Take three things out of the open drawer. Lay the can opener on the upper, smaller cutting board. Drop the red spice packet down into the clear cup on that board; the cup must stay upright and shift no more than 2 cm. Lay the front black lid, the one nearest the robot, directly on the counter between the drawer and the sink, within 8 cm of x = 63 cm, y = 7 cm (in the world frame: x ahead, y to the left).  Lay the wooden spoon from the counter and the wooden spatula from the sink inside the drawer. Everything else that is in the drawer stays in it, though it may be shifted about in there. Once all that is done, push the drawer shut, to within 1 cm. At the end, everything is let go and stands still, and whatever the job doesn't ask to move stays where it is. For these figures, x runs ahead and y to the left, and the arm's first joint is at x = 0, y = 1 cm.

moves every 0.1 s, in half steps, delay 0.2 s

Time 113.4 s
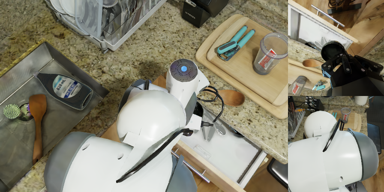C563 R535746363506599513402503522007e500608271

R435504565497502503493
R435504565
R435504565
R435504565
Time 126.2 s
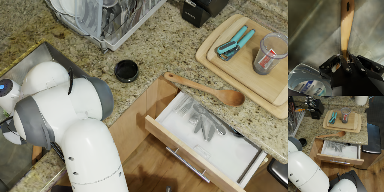C563 R395796365499600501401500486024e466649318

R532330490495500496490
R540324487494498495490
R544328485494498495490
R544344482494496495490
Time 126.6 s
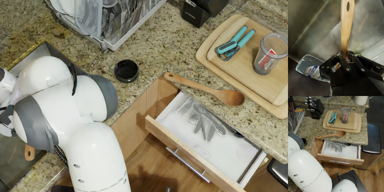C563 R394777369498600503401498488024e470640313

R542360478493496496490
R538394474493494496490
R533422473493494496490e518448445
R530454470493494496490e511462459
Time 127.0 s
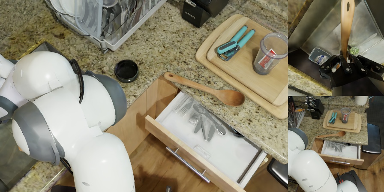C563 R396756371498600503401499489024e475629306

R526474469493496496490
R525484471493496496490
R523488475493496496490
R522486477494496498490
